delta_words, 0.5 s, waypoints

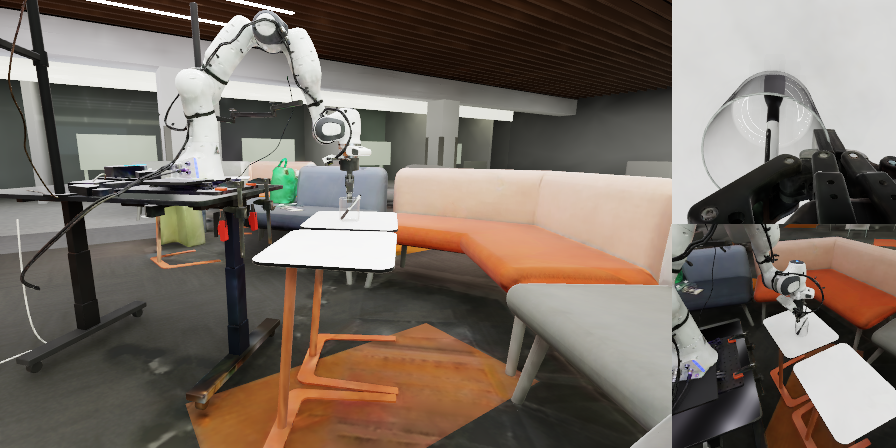R 53 175 1448, -1 100 0, 2 0 100, 4. Camera 256, 0 19 98, 100 0 0

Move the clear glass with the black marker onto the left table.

R right 5 down 3 tipaway 0 close 4
